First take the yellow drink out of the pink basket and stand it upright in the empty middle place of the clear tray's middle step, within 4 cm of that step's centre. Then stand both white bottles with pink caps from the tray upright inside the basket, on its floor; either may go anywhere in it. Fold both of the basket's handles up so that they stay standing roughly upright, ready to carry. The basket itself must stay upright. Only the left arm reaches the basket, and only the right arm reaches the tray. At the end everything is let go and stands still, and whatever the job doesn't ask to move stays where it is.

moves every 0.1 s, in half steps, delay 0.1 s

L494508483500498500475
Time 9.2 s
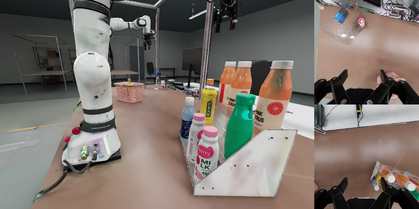C517 R580466440505599508534506406087e468429395 L468466697499600501557501418087e367429643

L487516466500496500475
L478528439501494497478
L473534429503494496488
L464546411503492496500
L461550401503490496500
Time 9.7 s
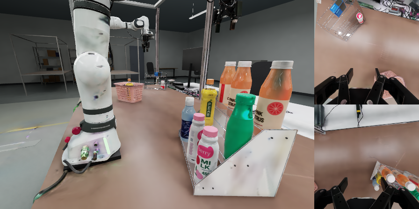C517 R580466440505599508534506406087e468429395 L463472684500600501561501421062e356425635

L457554392503490496500
L457554392503490496500
L457556392503488496500
L458556391503488496500
L458556391503490496500
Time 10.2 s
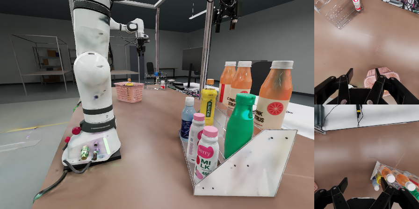C517 R580466440505599508534506406087e468429395 L452485657502600504568502427062e335422624

L458554391503490496500
L458554391502488495500
L457554392502488495500
L457554392503490496500
L458554391501490497500
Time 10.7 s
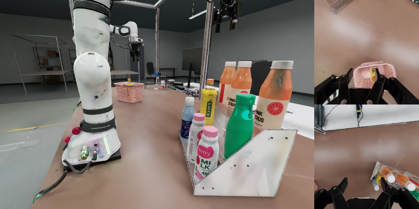C517 R580466440505599508534506406087e468429395 L441499628504600506575501434062e319425615

L460554390501488497500
L457554394503488496500
L463564409503490496500
L471576421500492496500
L484580454
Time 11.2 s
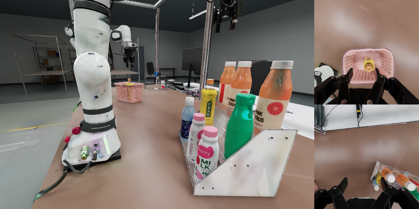C517 R580466440505599508534506406087e468429395 L431512603505600508580501441062e309429612

L491574473
L500552491
L502540495
L501518497
L499506498
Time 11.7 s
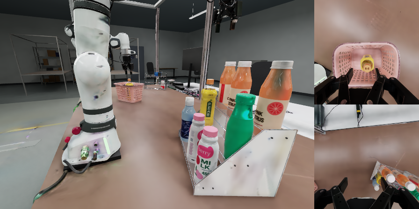C517 R580466440505599508534506406087e468429395 L429529597506600508582500442062e311428611

hold
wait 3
L499514494
L501530488
L503548487
L505552488
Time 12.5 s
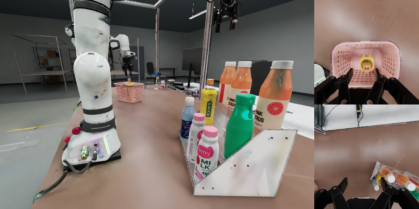C517 R580466440505599508534506406087e468429395 L429533595506600508582500442062e312428611

L504550494
L503548496
L503540501
L503532501
L503514501
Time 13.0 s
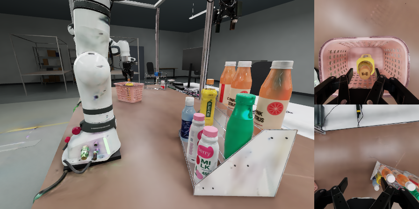C517 R580466440505599508534506406087e468429395 L429544594506600508582500442062e319426611

L503506501
hold
hold
L503500501502500499460
L503500501502500499460
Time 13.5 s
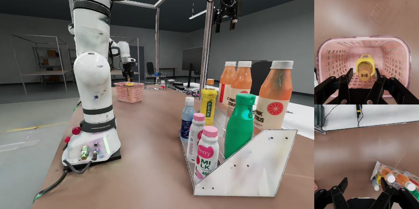C517 R580466440505599508534506406087e468429395 L429545594506600507582499442061e320425611

L501500502501500502460
L501500502500500500460
L500500500500500500460
L500500500500500500470
L497500499500500500469
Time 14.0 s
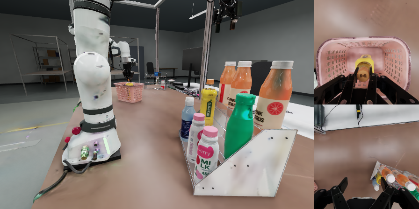C517 R580466440505599508534506406087e468429395 L429545594506600508582500442031e320425611

L500500500500500500469
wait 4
L500480500
L500460500
L497428499
L496414497
L496392497
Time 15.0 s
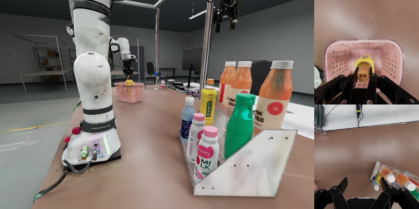C517 R580466440505599508534506406087e468429395 L430536594507599508582499443031e315427611

L497380499
L499370498501504502490
L500370496501506502490
L518392460499518503490
L535412431499530503490
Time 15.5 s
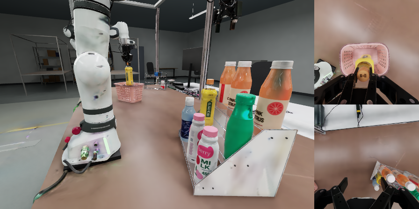C517 R580466440505599508534506406087e468429395 L430507594507599508581499441031e307430611

L553458397499534503490
L560486389501532502490
L562502383501532502490
L564500383501532502490
L565496384501532502490
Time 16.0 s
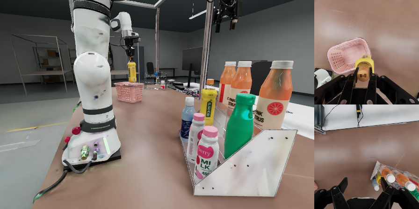C517 R580466440505599508534506406087e468429395 L442496569509599506560499420031e325424613

L565498384500532500490
L563502385500532500490
L563506385500532500490
L561522386501530502490
L560534389501530502490
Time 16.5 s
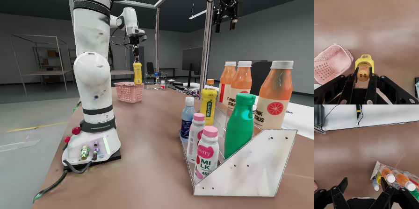C517 R580466440505599508534506406087e468429395 L458497539510599503533499406031e359425615

L553558401501532502490
L548572413500532500490
L537596436500530500490
L531608446500528500490
L520614468500516500490
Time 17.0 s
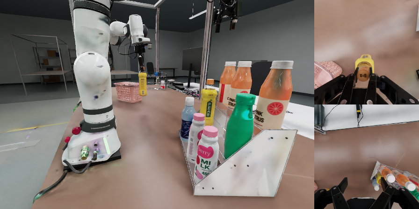C517 R580466440505599508534506406087e468429395 L471515515510600501504500400031e387441608

L514610479
L506590495
L503578496
L502552499
L502538499
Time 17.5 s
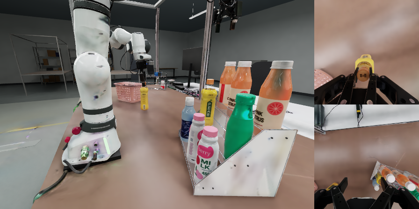C517 R580466440505599508534506406087e468429395 L473543511510600500497500400031e395450605

L502514499
hold
hold
hold
hold
R485508510500502500475 L499500498500500500538
